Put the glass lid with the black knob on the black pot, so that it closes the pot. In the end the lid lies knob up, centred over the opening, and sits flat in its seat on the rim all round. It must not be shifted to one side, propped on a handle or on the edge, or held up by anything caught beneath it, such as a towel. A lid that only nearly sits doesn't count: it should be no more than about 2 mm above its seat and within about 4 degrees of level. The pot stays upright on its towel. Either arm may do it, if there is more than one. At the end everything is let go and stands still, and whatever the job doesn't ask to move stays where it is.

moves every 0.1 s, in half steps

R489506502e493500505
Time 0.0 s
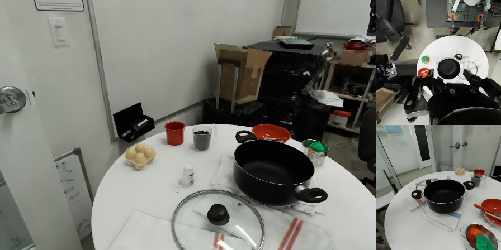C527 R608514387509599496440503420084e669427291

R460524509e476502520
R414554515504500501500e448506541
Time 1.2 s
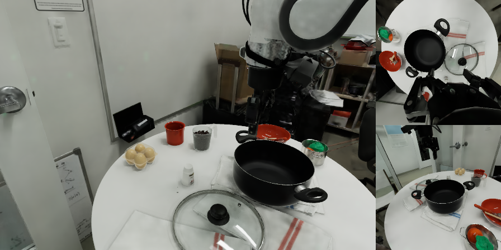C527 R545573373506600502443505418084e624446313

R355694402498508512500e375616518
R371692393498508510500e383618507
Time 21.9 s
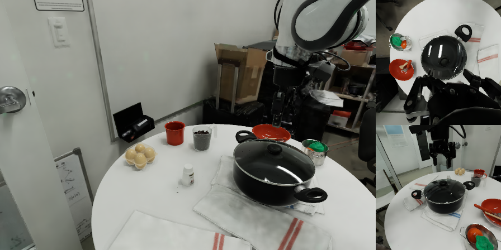C527 R570575394504600496439499420084e632445321

hold
hold
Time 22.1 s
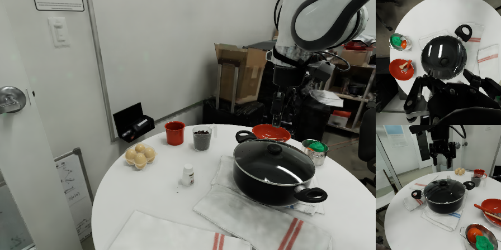C527 R570575394504600496439499420084e631445321

hold
hold
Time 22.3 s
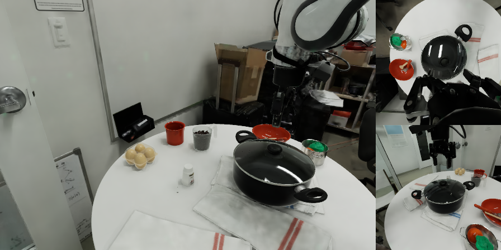C527 R570575394504600496439499420084e631445321

hold
hold
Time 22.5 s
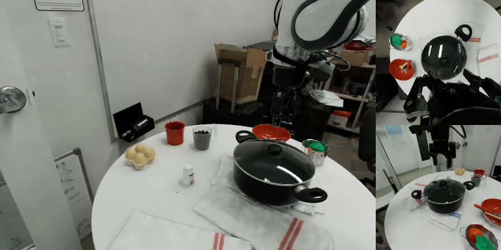C527 R570575394504600496439499420084e631445321

done
